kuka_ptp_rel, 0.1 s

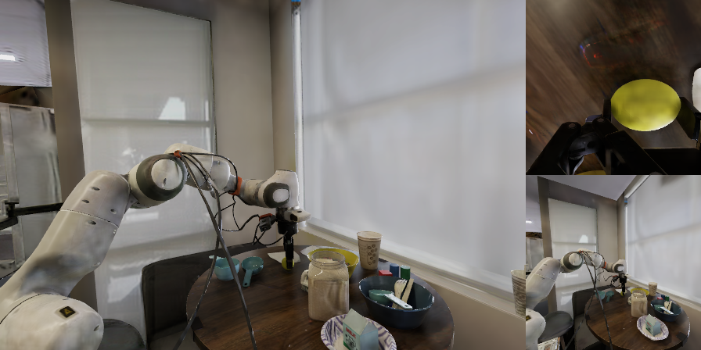R joints 41 34 -28 -83 15 113 41, 666 238 27, 1 0 -100, 48 88 0, 63. Camera 167 -556 418, 45 89 -6, 89 -45 -3

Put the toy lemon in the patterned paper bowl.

PTP_REL {A1 0.26, A2 -2.20, A3 -0.33, A4 -2.54, A5 -0.72, A6 0.61, A7 -0.44}
GRIP(22.6)
